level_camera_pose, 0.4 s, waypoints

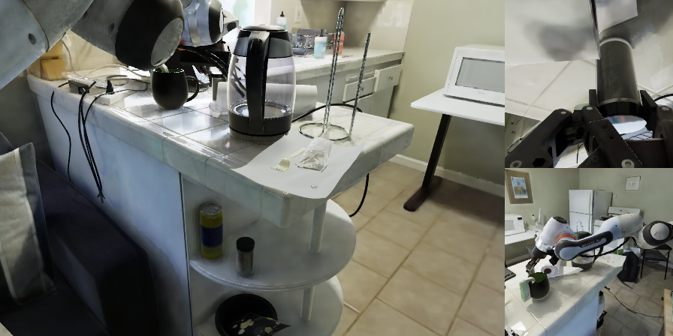R -102 210 1076, 10 82 57, -98 -1 17, 42. Camera 281, 1 43 90, 100 -3 0
R475552519510582557402499517042

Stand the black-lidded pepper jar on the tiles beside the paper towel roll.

R475552519510582556402500517068
